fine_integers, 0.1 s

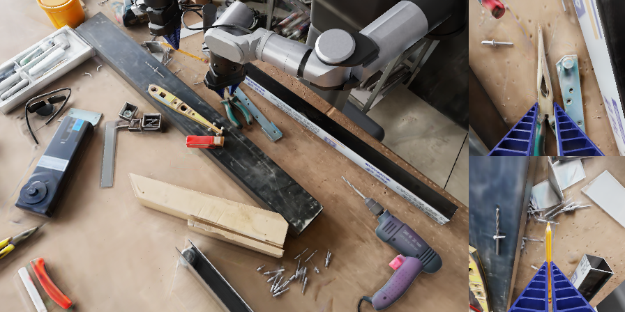R 381 -300 83, 4 12 -99, -94 -34 -7, 6. L 353 -103 17, -3 -12 -99, -96 29 -1, 24. Camera 788 435 959, -30 -34 -89, -75 66 -1
38127,-29960,8306,-24800,17260,608,629,35259,-10312,1654,18138,-24461,1180,2413

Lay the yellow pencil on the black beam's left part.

38117,-29953,8306,-24799,17275,596,0,35174,-10301,1458,18101,-24404,1112,0
